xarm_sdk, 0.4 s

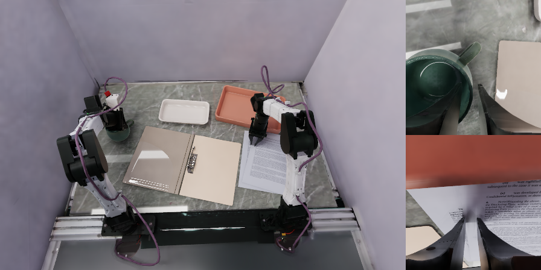R 366 -240 15, -1 -1 -100, -35 -94 2, 17. L 433 372 85, 62 -27 -74, -20 -96 19, 23. Camera -180 31 957, 53 -2 -85, -3 -100 1
right.set_servo_cartesian([366.3, -239.7, 14.7, 179.1, 0.5, -20.3])
right.set_gripper_position(165)
left.set_servo_cartesian([433.0, 372.3, 84.5, 165.3, -40.3, -1.9])
left.set_gripper_position(223)

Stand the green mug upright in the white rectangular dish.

right.set_servo_cartesian([358.8, -238.2, 27.6, 179.7, 1.1, -20.5])
right.set_gripper_position(0)
left.set_servo_cartesian([433.2, 372.1, 101.8, 165.4, -40.5, -1.8])
left.set_gripper_position(0)
